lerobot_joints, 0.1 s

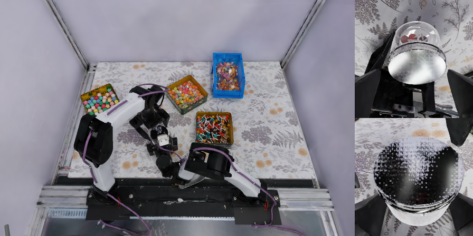R joints 74 134 55 71 58 7, 266 106 17, 96 27 -7, 27 -96 1, 83. L joints -29 105 81 -65 -1 -73, 277 120 83, 3 1 -100, 70 -72 2, 98. Camera -157 3 960, 50 2 -87, 1 -100 -2
{"right_j1.pos": 73.6, "right_j2.pos": 134.5, "right_j3.pos": 55.1, "right_j4.pos": 70.9, "right_j5.pos": 58.5, "right_j6.pos": 6.7, "right_grip.pos": 84, "left_j1.pos": -29.3, "left_j2.pos": 104.9, "left_j3.pos": 81.2, "left_j4.pos": -65.2, "left_j5.pos": -0.9, "left_j6.pos": -72.6, "left_grip.pos": 100}

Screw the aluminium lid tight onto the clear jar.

{"right_j1.pos": 73.6, "right_j2.pos": 134.5, "right_j3.pos": 55.1, "right_j4.pos": 70.9, "right_j5.pos": 58.5, "right_j6.pos": 6.7, "right_grip.pos": 71, "left_j1.pos": -29.3, "left_j2.pos": 104.0, "left_j3.pos": 81.6, "left_j4.pos": -65.9, "left_j5.pos": 0.0, "left_j6.pos": -76.7, "left_grip.pos": 100}
